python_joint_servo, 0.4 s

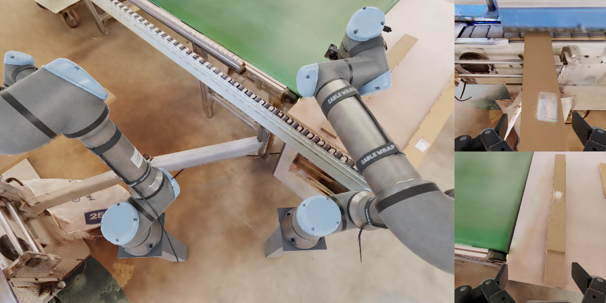R joints -80 -72 -115 -58 67 40, 488 -462 359, 46 -32 -83, -58 -82 0, 87. L joints -40 -108 -101 -57 132 -84, 348 781 198, -47 47 -75, 71 71 0, 88. Camera -166 -24 962, 48 -1 -88, -4 -100 -1
right.servo_j([-1.397, -1.253, -2.002, -1.010, 1.168, 0.691])
right.gripper.move(0.087)
left.servo_j([-0.705, -1.890, -1.760, -1.000, 2.296, -1.474])
left.gripper.move(0.088)

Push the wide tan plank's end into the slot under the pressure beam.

right.gripper.move(0.088)
left.servo_j([-0.732, -1.822, -1.720, -1.130, 2.299, -1.510])
